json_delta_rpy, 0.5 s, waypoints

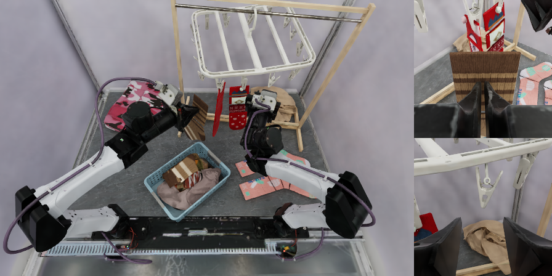R 335 -209 385, 87 -34 35, -37 -93 3, 48. L 288 22 365, 63 -77 5, -77 -63 1, 2. Camera -193 1 891, 57 -2 -82, -1 -100 2

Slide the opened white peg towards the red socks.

{"right": {"position": {"x": 61.1, "y": -30.8, "z": 28.6}, "rotation": {"roll": -1.0, "pitch": -2.4, "yaw": -1.6}, "grip": 0.57}, "left": {"position": {"x": 0.0, "y": 0.1, "z": 0.3}, "rotation": {"roll": -0.1, "pitch": 0.0, "yaw": 0.0}, "grip": 0.00}}
